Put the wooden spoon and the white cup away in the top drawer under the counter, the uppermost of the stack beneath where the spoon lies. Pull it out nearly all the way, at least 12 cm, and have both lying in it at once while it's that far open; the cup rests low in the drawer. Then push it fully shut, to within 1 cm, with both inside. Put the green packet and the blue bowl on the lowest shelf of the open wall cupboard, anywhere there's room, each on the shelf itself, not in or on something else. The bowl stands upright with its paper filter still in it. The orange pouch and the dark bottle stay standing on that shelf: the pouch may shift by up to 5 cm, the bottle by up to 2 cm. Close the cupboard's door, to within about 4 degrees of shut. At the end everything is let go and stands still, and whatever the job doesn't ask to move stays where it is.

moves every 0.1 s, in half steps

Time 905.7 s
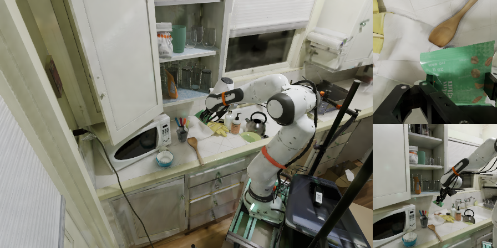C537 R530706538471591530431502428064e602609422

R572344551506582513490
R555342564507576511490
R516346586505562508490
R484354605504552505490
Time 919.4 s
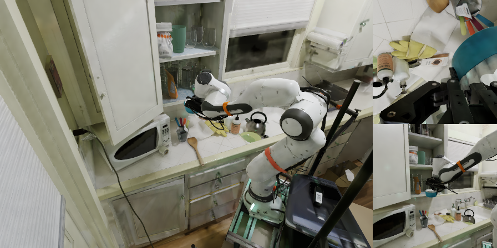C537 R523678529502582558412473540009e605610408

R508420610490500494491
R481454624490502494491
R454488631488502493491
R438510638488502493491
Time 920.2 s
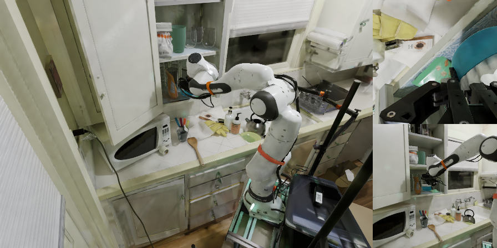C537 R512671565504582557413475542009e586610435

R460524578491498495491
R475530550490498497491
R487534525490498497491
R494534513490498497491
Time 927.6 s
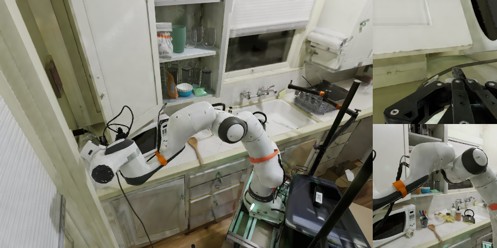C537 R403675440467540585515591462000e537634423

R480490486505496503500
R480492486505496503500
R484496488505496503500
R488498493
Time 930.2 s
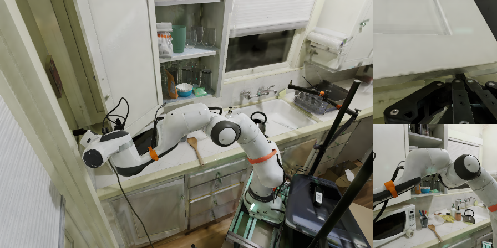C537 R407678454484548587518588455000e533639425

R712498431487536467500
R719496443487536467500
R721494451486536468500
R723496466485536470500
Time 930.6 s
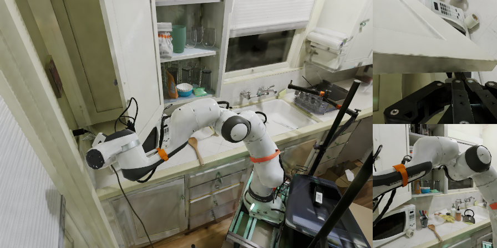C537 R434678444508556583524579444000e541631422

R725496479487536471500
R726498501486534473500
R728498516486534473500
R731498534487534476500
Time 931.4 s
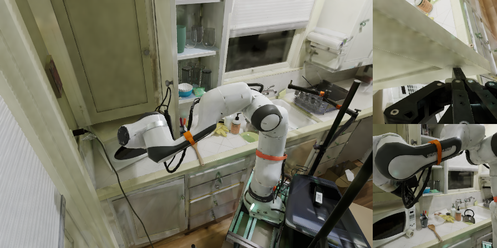C537 R487677451545562564517564426000e569613422

R716504591507538500500
R709506598511538504500
R705510602512538507500
R695512610515534509500
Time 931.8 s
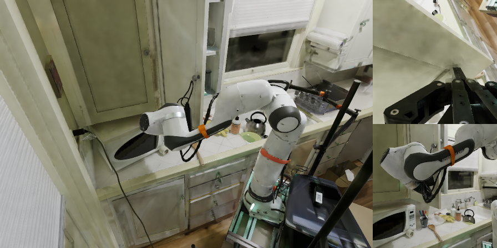C537 R509676464555560558505567426000e585609418

R686514617517532510500
R671514627517526510500
R658512637521520508500
R640510647521514508500
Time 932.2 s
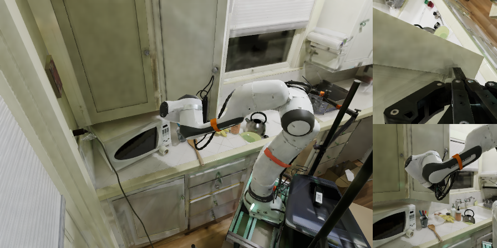C537 R532676487561558554490573433000e599609413

R625510653522508506500
R604510645520504505500
R587510634519500504500
R568510623514498504500
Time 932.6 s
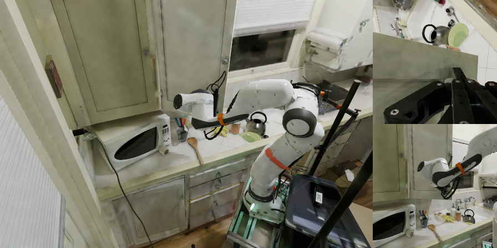C537 R544676507560556557485578440000e604609412

R554508619513494506500
R543508619510492506500
R534508621510490506500
R525510625509490505500
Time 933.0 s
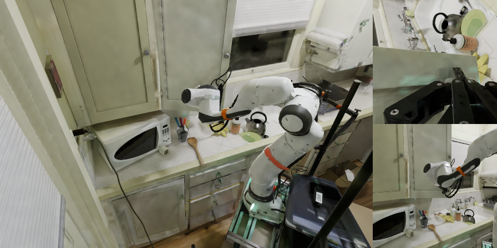C537 R549676529554554564484582445000e604609414

R517512627509488505500
R506512618506490506500
R498510608504490505500
R491508597502492504500
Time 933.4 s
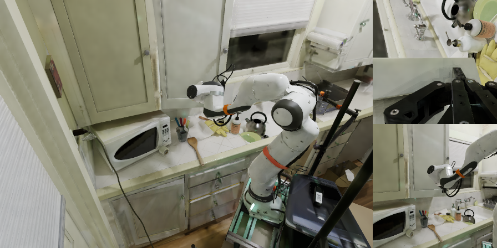C537 R550676544549554569484583447000e601609418

R486508589503494502500
R483508586503494502500
R482508585
R479508585501496503500
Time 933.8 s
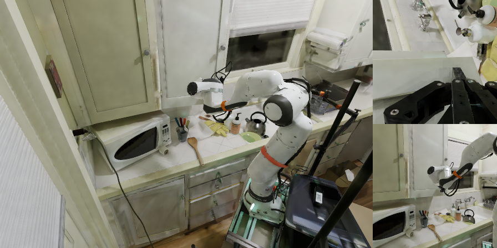C537 R548676556545553572484584448000e596608424

R478508587501496503500
R482508576501496503500
R487508564
R493508543
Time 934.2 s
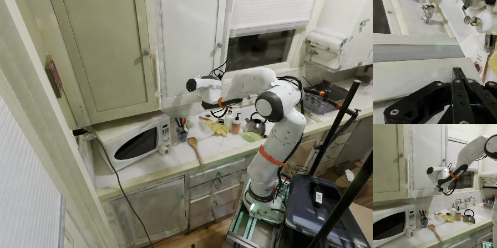C537 R545676567543553573484584448000e591609431

R496508526
R499506513
R503506507
R505506503
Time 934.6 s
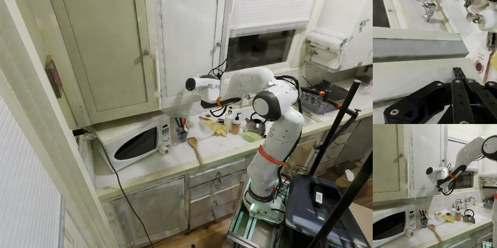C537 R544676569543553573484584448000e589609433

R505506503
R505506503
R503506502
R503506499
hold
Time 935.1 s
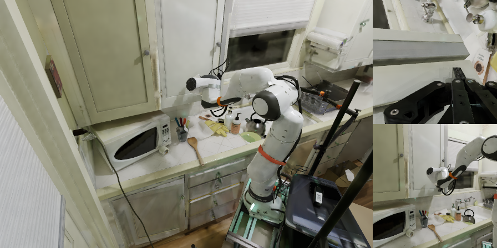C537 R545677570543554573484584448000e589609433

hold
hold
hold
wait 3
R511500467
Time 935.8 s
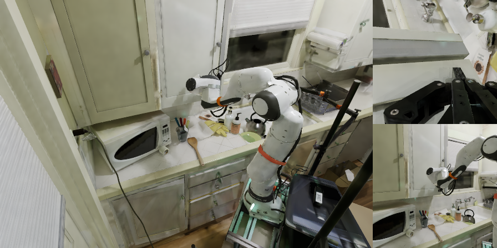C537 R544677570543553573484584448000e590609433

R518500436
R518514396502500504540
R519526364506504506540
R513550340509508508540
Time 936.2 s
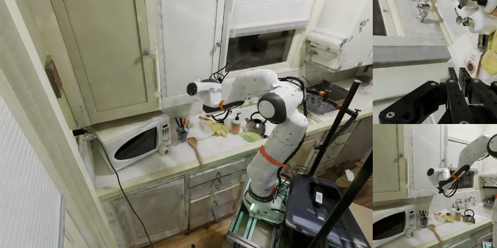C537 R544681559541554573484583447016e593609427

R508570325510510511540
R504586323512510512540
R505592328512512512531
R509600337513514513522
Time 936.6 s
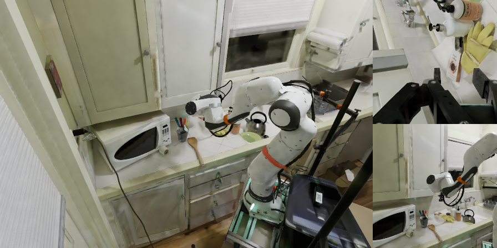C537 R542693538540553574479585451047e598609419

R512606344512514514513
R513618354512516514500
R516624360510516515500
R516630372511516513500
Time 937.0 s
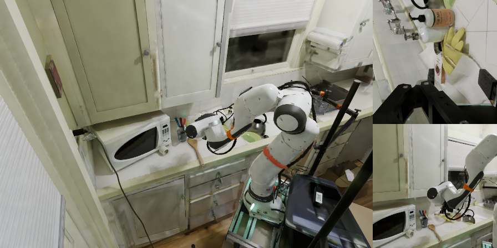C537 R541714515539552576471585457061e597609416

R516636381511518513500
R515644390511518513500
R513650393512518512500
R511652397512518512500
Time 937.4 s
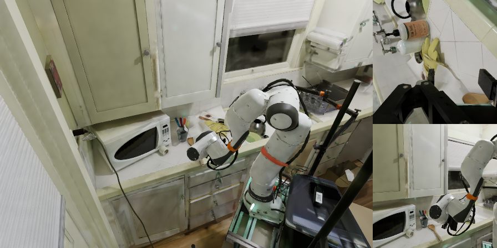C537 R543733500539552576463585461061e590609420

R508654397513518510500
R508656409513516510500
R507660422514514508500
R507668450515514509500
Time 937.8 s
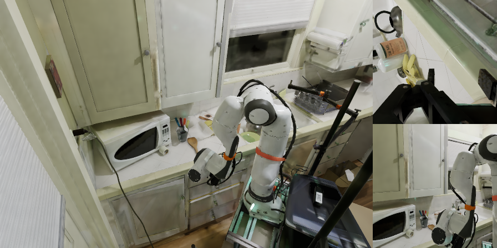C537 R545756485540553575455583466061e571613431

R509674473516514508500
R515682507516514505500
R523686535514512504500
R528682559515510502500
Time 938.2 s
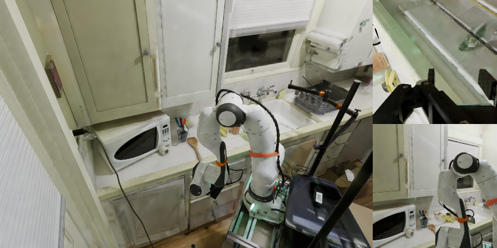C537 R548783482541553575449581470061e546632448

R531676572515510502500
R530648574515508502500
R526622574513506501500
R522592572511502502500
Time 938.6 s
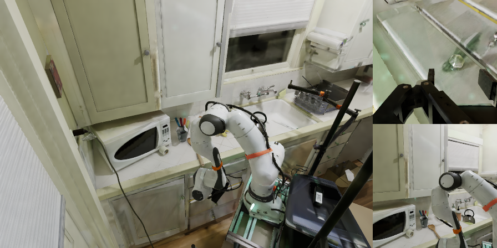C537 R553803490543551575448581475061e534651458

R522570572509502501500
R526554574508502502500
R530546574506502501500
R526536565
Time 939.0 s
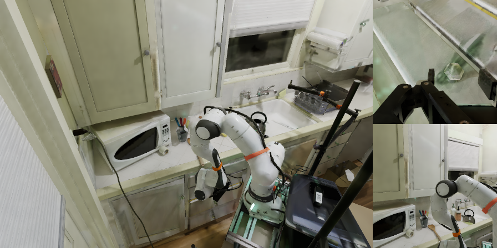C537 R558813500543549576448582476061e532661463

R524530554
R514518539
R506510525
R501504517
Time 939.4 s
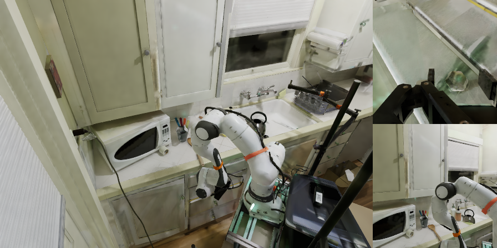C537 R560816504543549575448582476061e532665466

R498500515
R498498515
R498498515
R500498512
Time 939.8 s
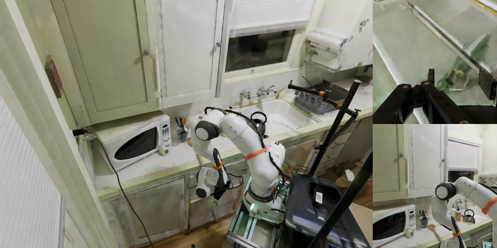C537 R560816505544549576447582477061e532665466

R499500509
R500500504
hold
hold
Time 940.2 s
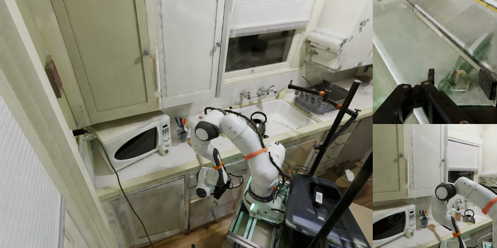C537 R560816506544548576447582478061e532665466

hold
hold
hold
hold
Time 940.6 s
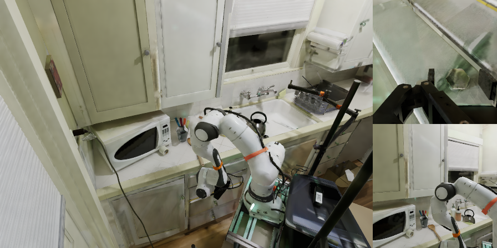C537 R560816506543548576447582478061e531665465

hold
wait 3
R501498498500500500460
R501498498500500500460
R501498498500500500460
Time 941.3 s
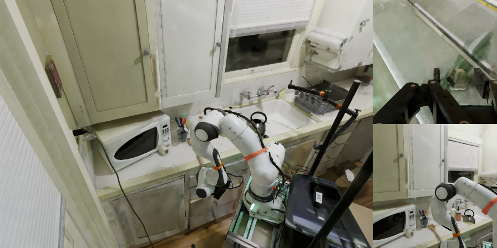C537 R560816506543548576447582478044e531665465

R501498498500500500460
R501498498500500500461
R503496499500500500469
R503496499500500500469
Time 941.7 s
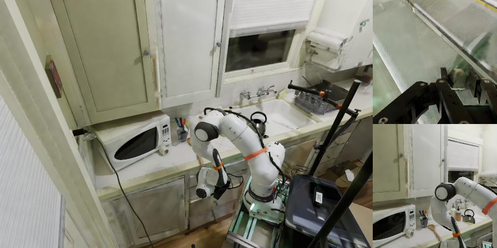C537 R560816506543548576447582478032e531665465

R503496499500500500469
R503496499
R503496499
R503496499
R503496499
R513496475497506498490
R523498451492514498490
R534498425489520496490
R544498403485526493490
R550498390481528493490
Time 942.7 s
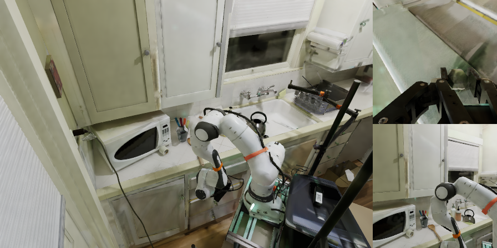C537 R562816499548550573446582479032e531665464

R550498386479530492490
R549498392477528491490
R544498400477528491490
R536496421481522493490
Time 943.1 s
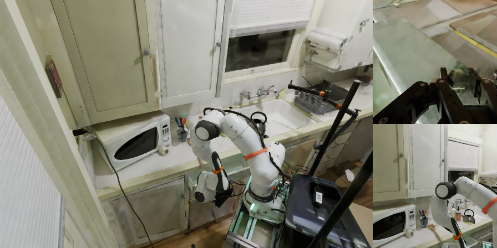C537 R568817486556553564446582480032e531664464

R531496432483520494490
R526496441485518493490
R526496446485518493490
R524496449485516493490
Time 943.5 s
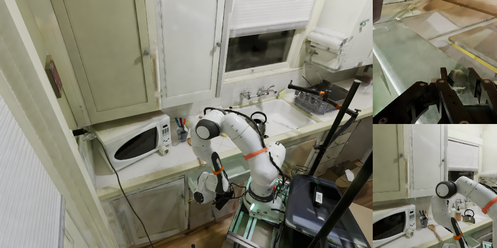C537 R570817480560554559446582480032e532664465

R522496452487514494490
R519496460487512494490
R519496460487512494490
R518496462487512494490
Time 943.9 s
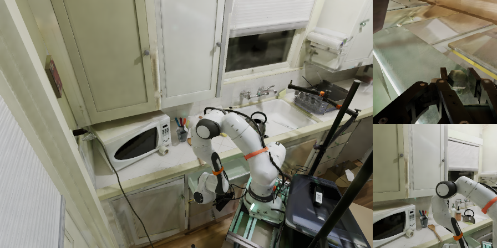C537 R572817477562555556446582480032e532663465

R519496460487512494490
R518496462487512494490
R518496466490510494490
R515496472490508494490
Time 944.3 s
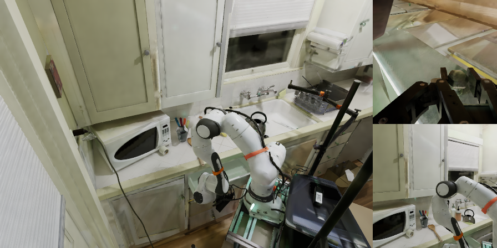C537 R573817475563556554446582480032e532663466

R513496475491508495490
R512496477491508495490
R512496477491508495490
R511496481491506495490
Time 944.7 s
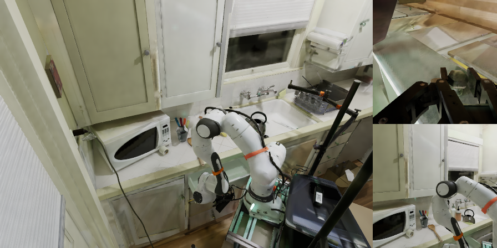C537 R573817473565556551446582479032e533663466

R507496488495504497490
R506496494
R503496499
R501496503
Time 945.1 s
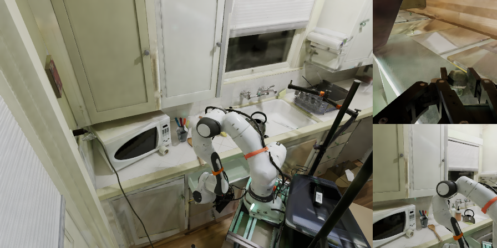C537 R574817471567556549446582479032e533663467

R502496504
R502496504
R502496504
R502496504
R501496505
R501496505
R501496505
R501496505
R501496505500498500519
R501496505500498500519
R500496504500498500519
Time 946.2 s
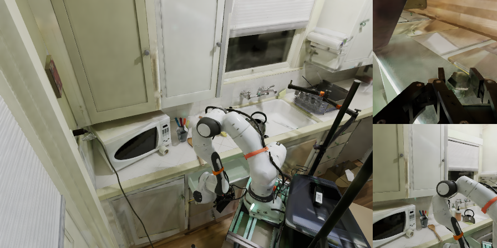C537 R575816471567556549447582478042e534663467

R495500504502498501512
R488506504
R485510505
R485510505
R485510505
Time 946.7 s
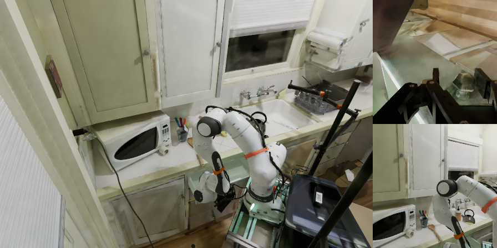C537 R576815471567556549448582477050e534662467

R485510505
R488508504
R493508500
R497506498
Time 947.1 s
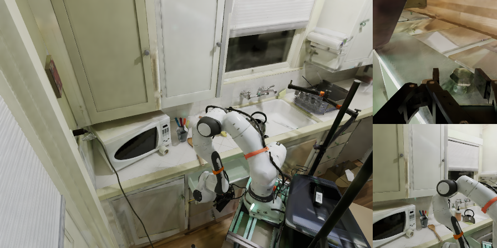C537 R574815472567556549447582478050e534662466

R479488476501498503500
R461472456499498506500
R436434440496498514500
R420398431496500519500
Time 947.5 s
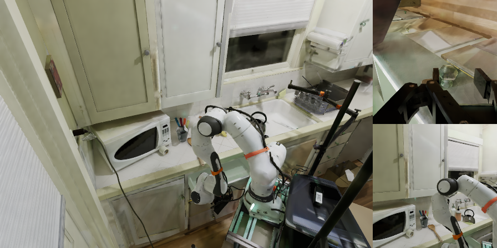C537 R567814466563560549444579475050e535658464

R424358464495502520500
R434330500494504522500
R450322533493506524500
R462326547491508527500
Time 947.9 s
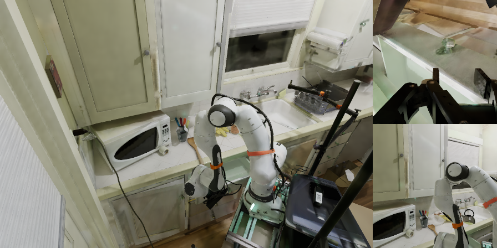C537 R553795465556567548435572475050e545637456

R467332559491510530500
R465336565494510534500
R453346582488510544500
R442356596484508553500
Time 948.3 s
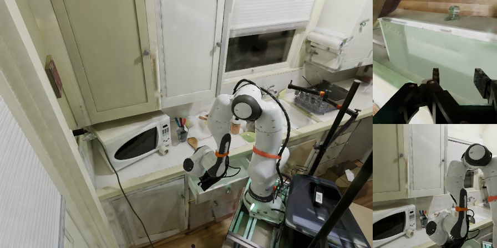C537 R544774475546578542423559475050e567617443

R435378615472508565500
R434398633466508573500
R433422642466510568500
R431440645469510563500
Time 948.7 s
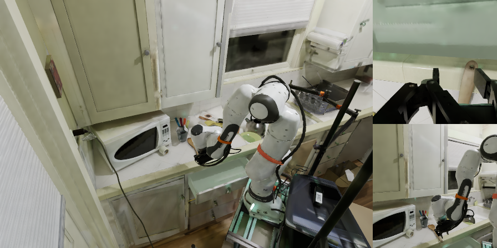C537 R533760492521594527408529473050e582610432

R434460629477508549500
R435472615483506539500
R448488586489504526500
R462498563491504518500
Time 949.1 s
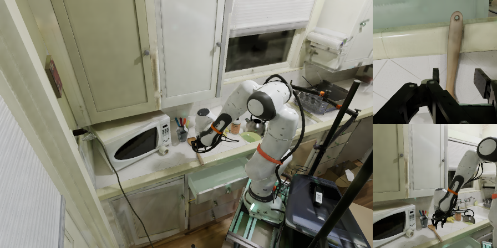C537 R523753509500599517403504475050e583611436

R477506542496502511500
R490508529498502508500
R498506522
R502504520
